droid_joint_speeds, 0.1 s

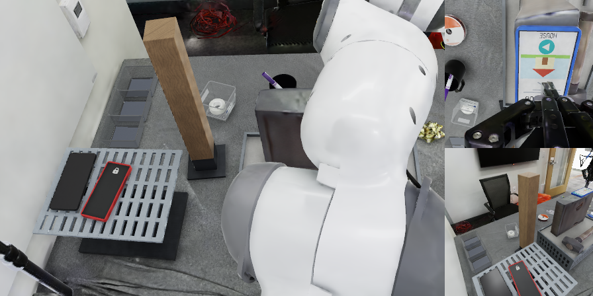R joints 9 14 -28 -91 19 99 -115, 605 -115 397, -1 22 -97, -100 -1 1, 1. Camera -10 4 1066, 55 21 -81, 13 -98 -16

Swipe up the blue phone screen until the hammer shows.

[-0.14, 0.10, -0.03, 0.10, 0.04, -0.04, -0.15, 1.00]
